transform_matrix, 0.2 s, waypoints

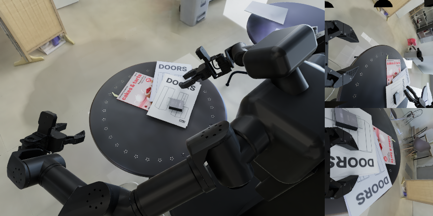R 494 -149 26, 55 49 -68, 48 -85 -21, 80. L 539 444 139, 41 -58 -71, -88 -46 -13, 76. Camera -59 484 981, 43 -38 -82, -66 -75 0
right matrix: 0.679 0.484 0.552 0.494 0.210 -0.848 0.486 -0.149 0.703 -0.215 -0.678 0.026; gripper: 0.080
left matrix: 0.251 -0.878 0.408 0.539 -0.674 -0.461 -0.577 0.444 0.694 -0.130 -0.708 0.139; gripper: 0.076

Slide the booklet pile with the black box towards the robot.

right matrix: 0.682 0.484 0.548 0.489 0.211 -0.848 0.486 -0.147 0.701 -0.216 -0.680 0.025
left matrix: 0.252 -0.878 0.408 0.539 -0.673 -0.461 -0.578 0.445 0.695 -0.129 -0.707 0.139
